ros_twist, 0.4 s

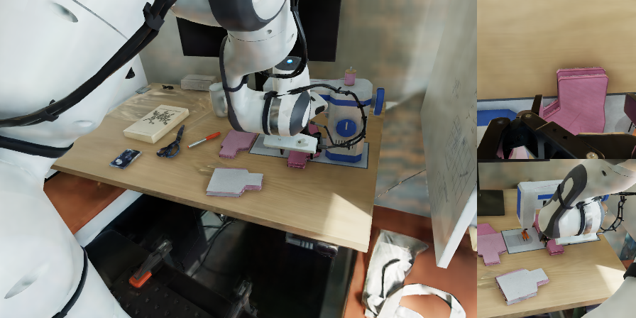R 684 -4 39, 28 6 -96, -17 99 1, 88. Camera -14 -303 610, 64 48 -60, 53 -84 -11

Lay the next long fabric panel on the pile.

twist: {linear: {x: 0.002, y: -0.001, z: -0.007}, angular: {x: 0.00, y: 0.00, z: 0.00}}
gripper: {position: 0.088}
